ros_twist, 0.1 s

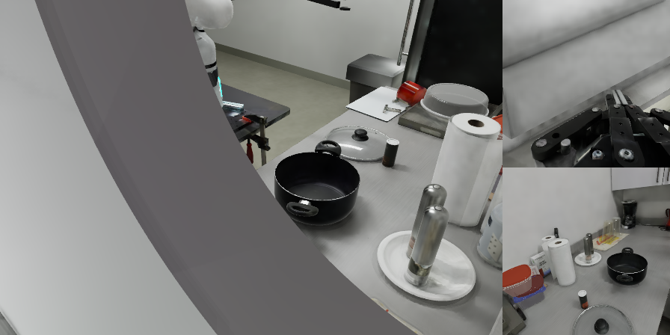R 101 -331 -51, -35 48 -81, -87 17 47, 0. Camera 1006 -903 781, -54 63 -56, 76 65 0

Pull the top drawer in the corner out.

twist: {linear: {x: 0.022, y: -0.038, z: 0.053}, angular: {x: -0.26, y: -0.02, z: -0.23}}
gripper: {position: 0.015}
